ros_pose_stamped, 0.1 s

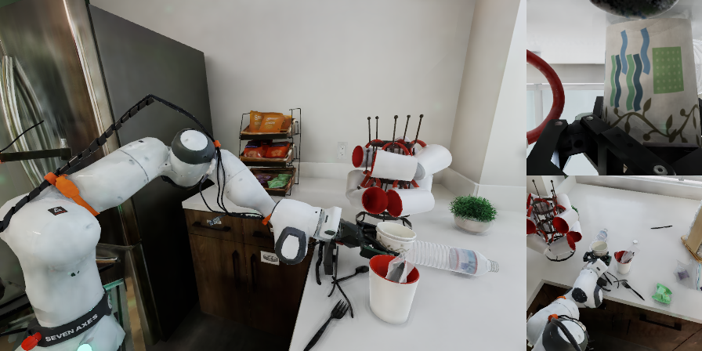R 696 -365 68, 58 -78 -26, 81 59 2, 80. Camera 130 -565 426, 56 79 -27, 81 -59 -5
pose: {position: {x: 0.6964, y: -0.3646, z: 0.0684}, orientation: {x: 0.363, y: 0.705, z: -0.268, w: 0.548}}
gripper: {position: 0.0803}

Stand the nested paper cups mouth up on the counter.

pose: {position: {x: 0.6970, y: -0.3635, z: 0.0678}, orientation: {x: 0.359, y: 0.703, z: -0.267, w: 0.552}}
gripper: {position: 0.0880}
